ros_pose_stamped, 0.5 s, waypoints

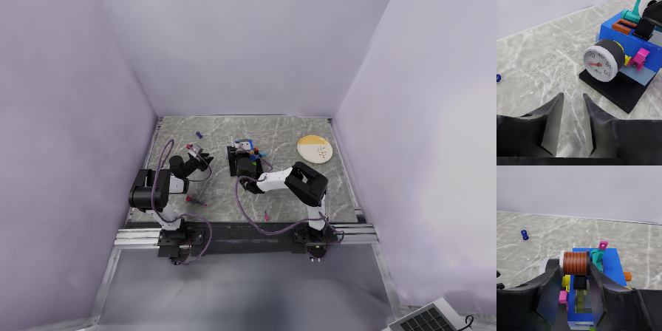R 379 44 185, 99 14 4, 14 -99 0, 34. L 373 195 117, 77 -64 -8, -64 -77 0, 27. Camera -196 22 937, 53 -3 -85, -2 -100 2
right_pose: {position: {x: 0.3785, y: 0.0435, z: 0.1847}, orientation: {x: -0.690, y: -0.047, z: -0.720, w: 0.050}}
right_gripper: {position: 0.0341}
left_pose: {position: {x: 0.3729, y: 0.1950, z: 0.1169}, orientation: {x: 0.690, y: -0.250, z: 0.638, w: 0.232}}
left_gripper: {position: 0.0272}

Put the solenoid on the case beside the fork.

right_pose: {position: {x: 0.3792, y: 0.0446, z: 0.1865}, orientation: {x: -0.690, y: -0.047, z: -0.720, w: 0.051}}
right_gripper: {position: 0.0000}
left_pose: {position: {x: 0.3729, y: 0.1950, z: 0.1168}, orientation: {x: 0.691, y: -0.250, z: 0.638, w: 0.233}}
left_gripper: {position: 0.0277}
